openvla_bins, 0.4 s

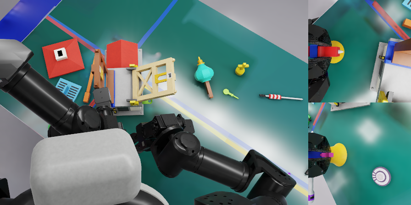R -82 154 1041, -47 37 80, 22 93 -30, 9. L -132 136 1029, -1 29 96, 97 -21 8, 22. Camera 1114, 0 -29 -96

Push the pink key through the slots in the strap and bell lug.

122 130 127 128 128 128 0 129 127 128 128 128 128 0
